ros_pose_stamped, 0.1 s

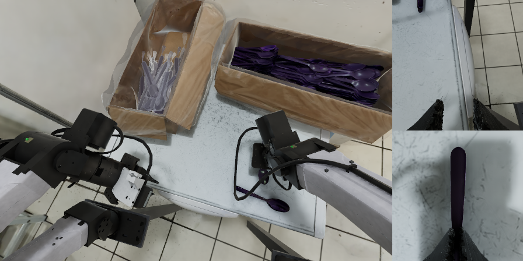R 279 -127 39, 24 3 -97, 9 -100 -1, 7. L 120 154 153, -8 -62 -78, -98 18 -4, 27. Camera 131 -10 613, 31 18 -93, 22 -97 -11
right_pose: {position: {x: 0.2794, y: -0.1268, z: 0.0393}, orientation: {x: -0.992, y: -0.042, z: -0.119, w: 0.010}}
right_gripper: {position: 0.0066}
left_pose: {position: {x: 0.1197, y: 0.1538, z: 0.1533}, orientation: {x: 0.599, y: -0.729, z: 0.225, w: 0.242}}
left_gripper: {position: 0.0269}

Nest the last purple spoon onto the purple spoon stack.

right_pose: {position: {x: 0.2596, y: -0.1332, z: 0.0719}, orientation: {x: -0.975, y: -0.191, z: -0.112, w: 0.007}}
right_gripper: {position: 0.0000}
left_pose: {position: {x: 0.1196, y: 0.1538, z: 0.1534}, orientation: {x: 0.598, y: -0.730, z: 0.225, w: 0.242}}
left_gripper: {position: 0.0266}
